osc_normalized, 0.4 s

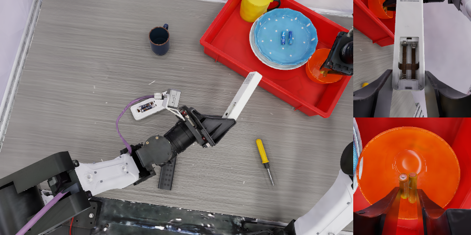R 510 -413 73, 38 -8 -92, -21 -98 0, 19. L 287 -103 171, 72 -70 5, -31 -26 91, 35. Camera 145 1 756, 22 2 -98, 13 -99 0

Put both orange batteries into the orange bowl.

[0.002, -0.009, -0.168, 0.007, -0.005, 0.000, 0.67, -0.032, -0.068, 0.159, -0.397, 0.207, 0.064, 0.51]
